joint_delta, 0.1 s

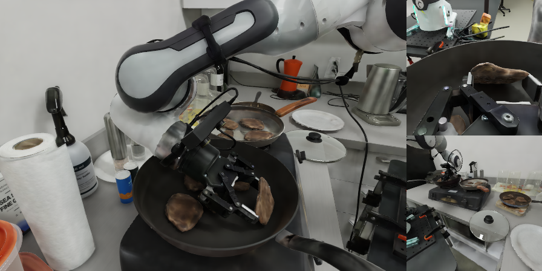R joints 22 61 15 -61 9 59 28, 376 336 168, -89 -22 -40, -22 97 -6, 73. Camera 257 649 481, 56 -68 -48, -77 -64 1

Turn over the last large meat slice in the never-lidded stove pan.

R506508498506501493512515
